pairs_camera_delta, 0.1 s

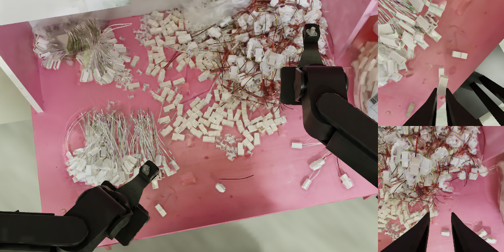R 211 -74 1020, 0 -5 100, 100 1 1, 29. L -112 162 993, 15 17 97, 76 61 -22, 11. Camera 1053, 0 -33 -95

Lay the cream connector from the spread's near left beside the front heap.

R: position x=+0 y=+0 z=+0 grip=+1 | L: position x=-39 y=+6 z=+5 rotation rx=+0.0 ry=+0.5 rz=+5.1 grip=-3
